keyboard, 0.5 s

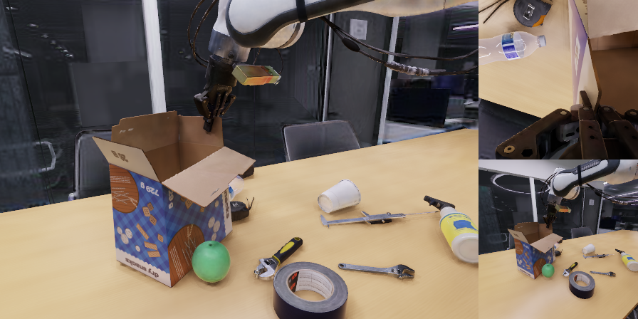R -78 120 696, -30 93 21, -57 0 -82, 3. Camera 408, -1 29 96, 100 2 0

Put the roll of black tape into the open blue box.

> z40
